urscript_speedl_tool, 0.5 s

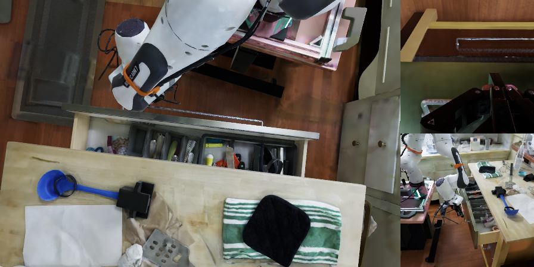R -185 894 131, -6 92 -38, 99 2 -13, 0. Camera 751, -1 100 3, 100 1 0

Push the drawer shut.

speedl(in_tool([-0.163, 0.000, 0.084, 0.00, -0.15, 0.00]), a=5)
rq_move(255)
